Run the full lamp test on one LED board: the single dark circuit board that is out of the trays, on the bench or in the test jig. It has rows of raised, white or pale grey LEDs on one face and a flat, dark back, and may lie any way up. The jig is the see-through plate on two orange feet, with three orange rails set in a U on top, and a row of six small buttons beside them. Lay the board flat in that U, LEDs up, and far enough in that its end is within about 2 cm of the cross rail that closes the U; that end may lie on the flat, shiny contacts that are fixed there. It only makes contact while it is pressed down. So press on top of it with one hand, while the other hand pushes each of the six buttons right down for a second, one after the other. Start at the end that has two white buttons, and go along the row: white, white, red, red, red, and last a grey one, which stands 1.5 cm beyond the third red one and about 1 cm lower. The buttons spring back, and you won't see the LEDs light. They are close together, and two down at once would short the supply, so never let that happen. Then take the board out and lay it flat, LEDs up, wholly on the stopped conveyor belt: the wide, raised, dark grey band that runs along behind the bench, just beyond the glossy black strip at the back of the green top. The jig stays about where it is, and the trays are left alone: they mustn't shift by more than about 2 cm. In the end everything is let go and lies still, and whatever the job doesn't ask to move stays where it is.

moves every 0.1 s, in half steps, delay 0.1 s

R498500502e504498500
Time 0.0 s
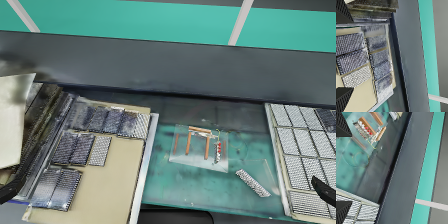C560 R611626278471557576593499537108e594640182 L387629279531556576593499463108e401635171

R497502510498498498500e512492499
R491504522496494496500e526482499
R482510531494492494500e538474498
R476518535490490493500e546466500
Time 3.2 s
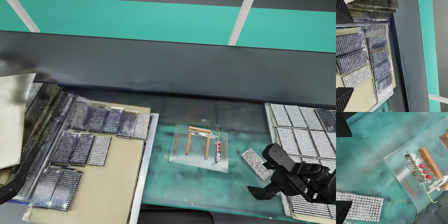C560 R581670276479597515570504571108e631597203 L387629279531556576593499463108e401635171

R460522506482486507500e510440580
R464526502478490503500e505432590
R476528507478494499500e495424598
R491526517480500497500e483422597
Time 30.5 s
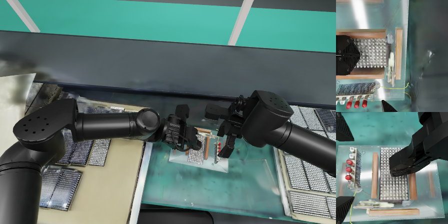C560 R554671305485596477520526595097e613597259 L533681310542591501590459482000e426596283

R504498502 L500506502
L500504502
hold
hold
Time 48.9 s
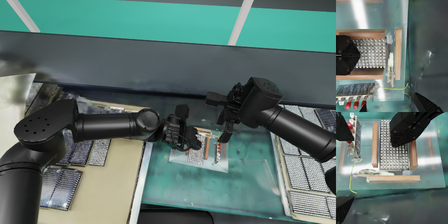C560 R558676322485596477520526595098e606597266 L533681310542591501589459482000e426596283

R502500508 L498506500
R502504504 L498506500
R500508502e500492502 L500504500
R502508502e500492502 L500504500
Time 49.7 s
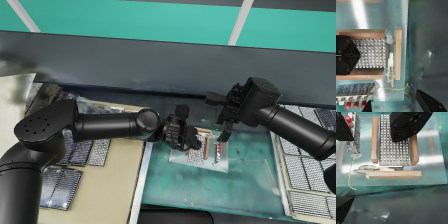C560 R558679324485596477520525595098e605597267 L533681310542591501589459482000e426596283

R502504502 L498506500
R502504500 L498506500
R502502500 L500504500
R500502500 L500504500
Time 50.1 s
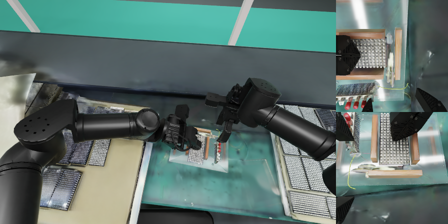C560 R558680324485596477520525595098e605598267 L533681310542591501589459482000e426596283

R500502502 L498506500
R500502502 L498506500
R502502502 L498504500
R502502500 L498504500
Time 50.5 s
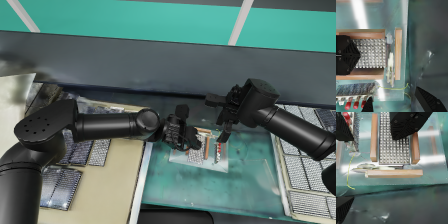C560 R558681324485596477520525595098e604598267 L533681310542591501589459482000e426596283

R502504500 L498506500
R502504500 L498506500
R500504500 L498504500
L498504500
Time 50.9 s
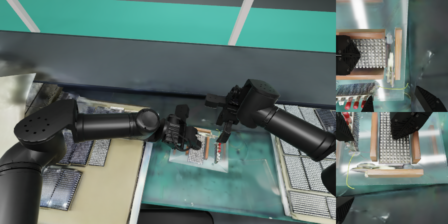C560 R558682324485596478520525595099e604598267 L533681310542591501589459482000e426596283

L498506500
L498506500
L498504500
L498504500
L498506500
L498506500
L498504500
L498504500
L498506500
L498506500
L498504500
L498504500
L498506500
L498506500
L498504500
L498504500
L498506500
L498506500
R500488500 L498504500
R500476500 L498504500
R500472500
R502472504 L498492500
R504468504 L498480500
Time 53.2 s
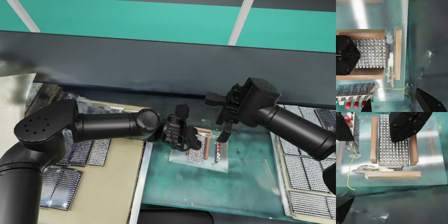C560 R558679324485596477519526595098e605597267 L533681310542591501589459483000e426596283

R504470504 L500476500
R498476498506494498500 L502472502
R494478492508486496500 L500470500e492502498
R494482492508484496500 L500472500e492506496
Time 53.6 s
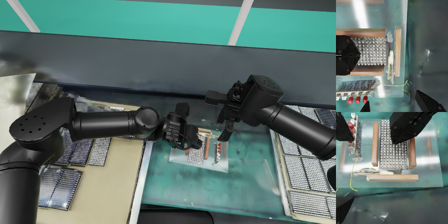C560 R557674323486597478517524596098e606595267 L533677310541591501590460483000e425595283

R498488498504492498500 L498474500
R502494500 L492474502
R502494502 L492476506
R502494504 L492476504
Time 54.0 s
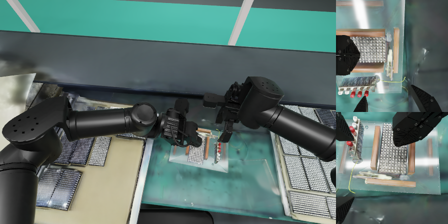C560 R556673322489597480512522597098e606594266 L532672311542591501590459483000e423594283

R502494504 L490474503
R502494502 L490476507
R502496502 L486480509e488508495
L479484511e484510495
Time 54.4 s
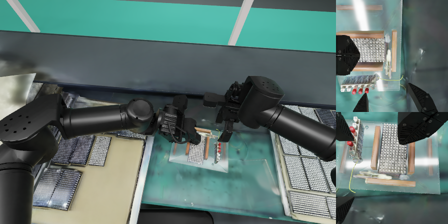C560 R557673322489597480512521597098e607594266 L530668312541591501590459483000e421592283

Re500488502 L485488511
Re500488502 L483492513
R504498502 L479492513
L479492515
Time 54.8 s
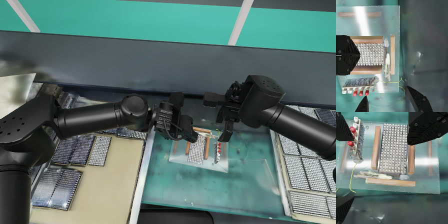C560 R557672322489597480512521597098e607592266 L526666314541591501590459482000e419593282

R494498492506490496500 L481492515
R485494485510478491500 L479492515e488508495
R485492485508478494500 L479492515e488510495
R487490485510480493500 L481494513
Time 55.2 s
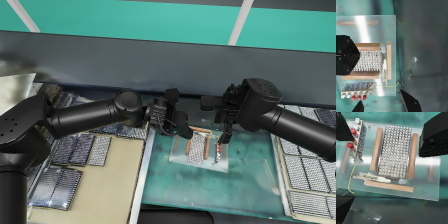C560 R555672321494598484504517599098e607591266 L522665317541591501590459482000e416593281

R487486485512478491500 L479492515
R485488485508478494500 L479492515
R487490485508478494500 L479492515
R487488483512476491500 L479492513
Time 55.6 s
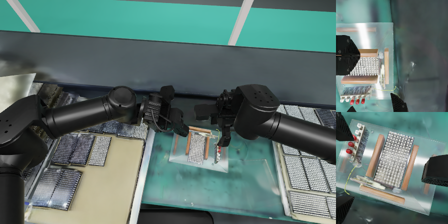C560 R553669318501600490489510599098e608589266 L518664319541591501590459483000e414593280

R487488483510478491500 L481492515
R487490483508480492500 L481490515
R487490483510476491500 L477490515
R487490483508478494500 L479492515e492508496
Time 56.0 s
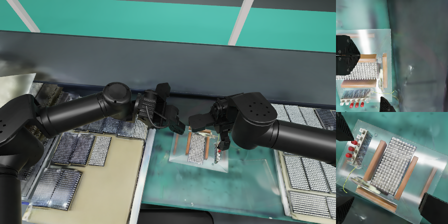C560 R550667315508600499474503597098e609587266 L514663322541591501590459482000e412592280

R487490483508478492500 L485494513e494510496
R485490481511474489500 L488496507
R485494483508478494500 L490496507
R485496483508478494500 L494496504
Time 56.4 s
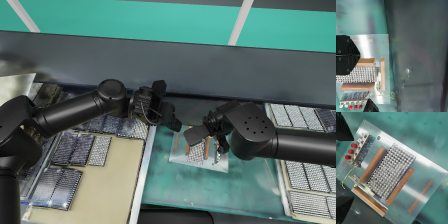C560 R547665312514599508459499591098e609584266 L511663324542591501590459483000e411593279

R485492483512474491500 L498496502
R487496481508480494500e494476506
R487500481508478492500e492474508
R485498481511472489500
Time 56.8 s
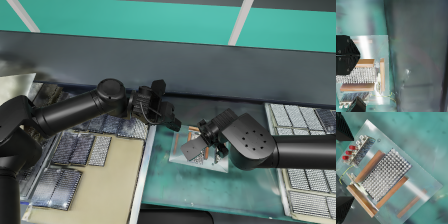C560 R545664310517597517445495583098e608582266 L510662324542591501590459483000e411593279

R487502483506480494500
R489504483506480492500
R485504483511474489500
R489506481508480492500 Le502512498
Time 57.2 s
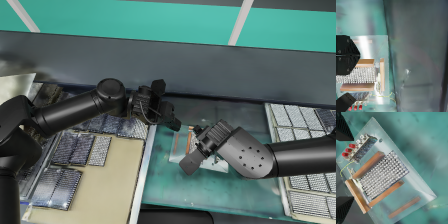C560 R542663307519594528431493572098e607579268 L510662324542591501590459483000e411593279

R491508480506482492500 Le502514498
R487510481510474491500
R489512481506480494500
R491514482506482492500
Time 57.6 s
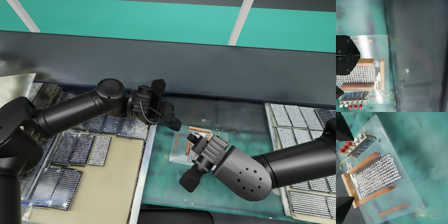C560 R539665304519591537421492560098e604578270 L510662324542591501589459483000e411594279

R487514485510478491500
R493518480506480492500
R495518482506482492500
R493514486508482492500
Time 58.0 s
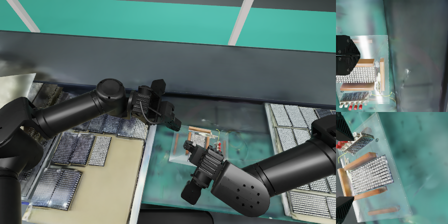C560 R536667302518588545413493548098e600577272 L510662324542591501590459483000e411594279

R495516484506484492500
R497514486504486494500
R497514488504488494500
R497514490504490496500
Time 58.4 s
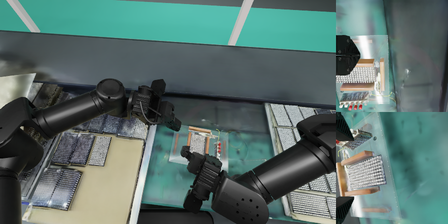C560 R534669300516584551408494538098e596577275 L510662324542591501590459483000e411595279

R499514490502490496500 Le502512498
R499514490502492496500 Le502512498
R499512490502492496500e479494511
R501512490500492494500
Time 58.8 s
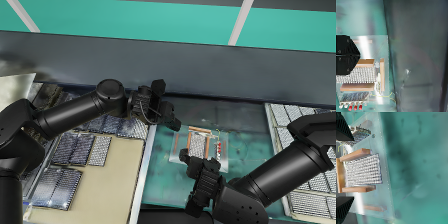C560 R533671299514583555405495532098e593577277 L510662324542591501590459483000e411596279

R502508494502494496500
R500506498
R504508494500496496500
R504508496502494496500
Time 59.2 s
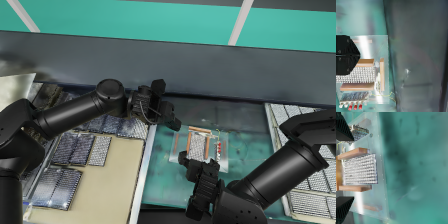C560 R532672297513582556404496528098e590577278 L510662324542591501590459483000e411596279

R504508496502496496500
R506508496500498496500
R504508498500496498500
R504508498502496498500
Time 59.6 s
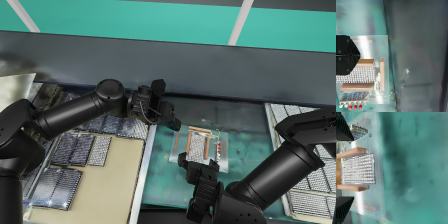C560 R531673297512581558403497525098e588577279 L510662324542591501590459483000e411596279

R504508498
R504508496500496496500
R504506498 Le502512498
R504506498502496496500 Le502512498
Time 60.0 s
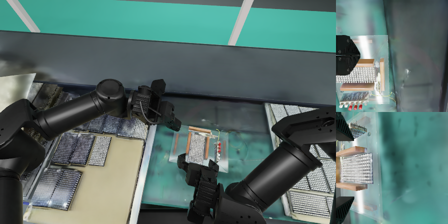C560 R531674296511580559403497523098e587578280 L510662324541591501590459483000e411596279

R502506498
R504508496500496496500
R504508498
R504506500
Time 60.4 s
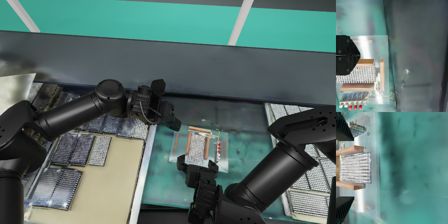C560 R530674296511579560402498520098e585578280 L510662324542591501590459483000e411597278

R504504500
R506502500
R506502500
R506502500
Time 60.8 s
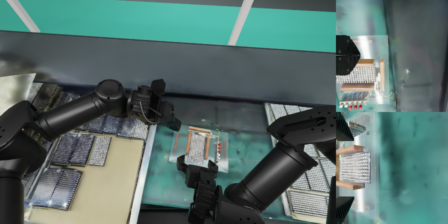C560 R530675296511579560402499520098e585578280 L510662324542591501590459483000e411597278

R504500500
hold
hold
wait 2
R500508502502500500487
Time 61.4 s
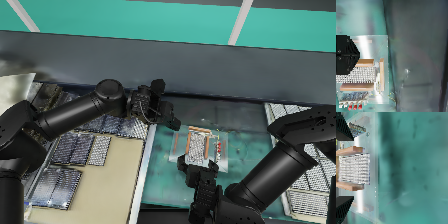C560 R531675296511579560402499520098e585578281 L510662324542591501590459483000e411597278

R500514504502500500487
R502518504500500500489
R502516504
R504514502
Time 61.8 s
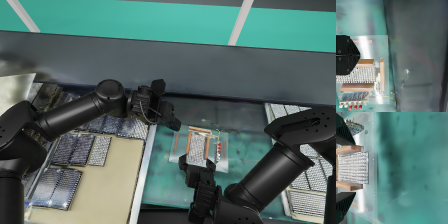C560 R531677297511579561402498519085e584579281 L510662324542591501590459483000e411597278

R504512502
R502512502
R502512500
R500512498
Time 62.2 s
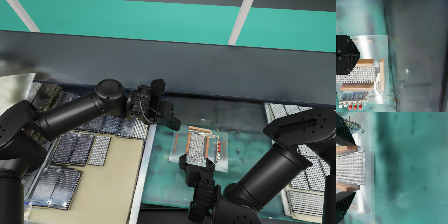C560 R531679297511579561402498520085e584581281 L510662324542591501590459483000e411597278

R500510500
R500508500
R502508500
R502508500
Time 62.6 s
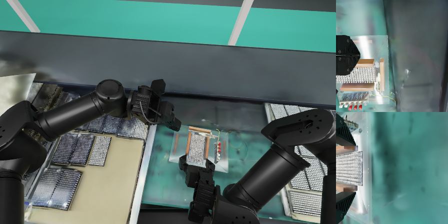C560 R531681297511579561402498520085e584582281 L510662324542591501590459483000e411597278

R500508500
R500508500
R500506500
R500506500
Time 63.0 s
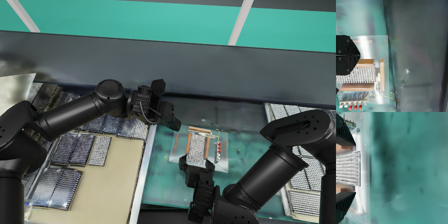C560 R531682297511579561402498520085e583583281 L510662324542591501590459483000e411597278

R500506500
R500508500
R500508500
R500508500
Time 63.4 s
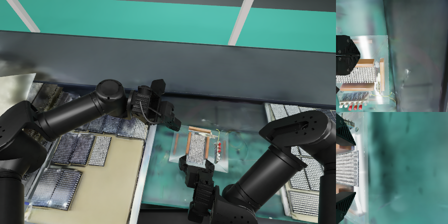C560 R531683297511579561402498520085e583584281 L510662324542591501590459483000e411597278

R500506500
R502506500
R502504500
hold
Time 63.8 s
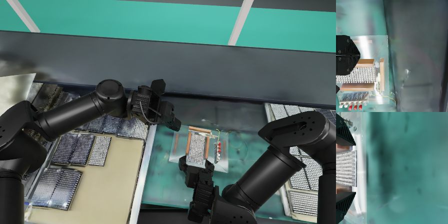C560 R531684297511579561402498520085e583584281 L510662324542591501590459483000e411597278

hold
hold
R500502500500500500463
R500500500500500500463
R500500500500500500472
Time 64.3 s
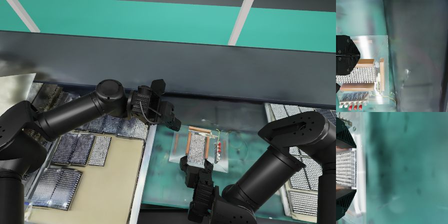C560 R531684297511579561402498519072e583584281 L510662324542591501590459483000e411597278

R500500502500500498481
R500500502500500498481
R500500502500500500481
R500488502
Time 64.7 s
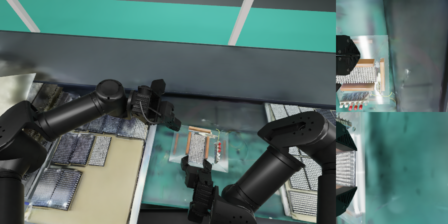C560 R531684297511579560402499519068e583584281 L510662324542591501590459483000e411597278

R500476502
R498466502
R498466502
R498466502
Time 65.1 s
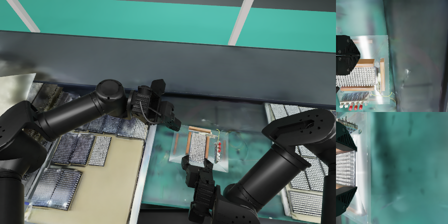C560 R531680297511579560402499519068e584581281 L510662324542591501590459483000e411597278

R498466502
R496466502
R496474502
R496476508
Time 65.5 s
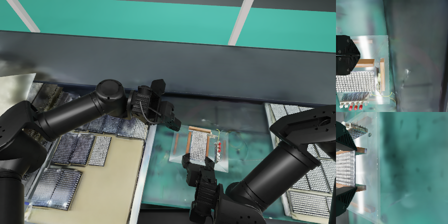C560 R531674297511579560402499520068e586576280 L510662324542591501590459483000e411597278

R499476514
R495472520
R495472520
R495472520
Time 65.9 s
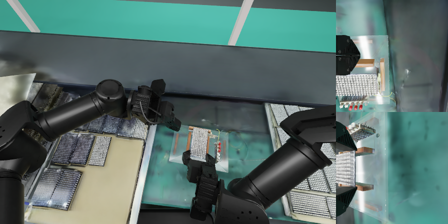C560 R532670300512579560402500520068e589572278 L510662324542591501590459483000e411597278

R495472520
R495472520
R495470520
R497470520
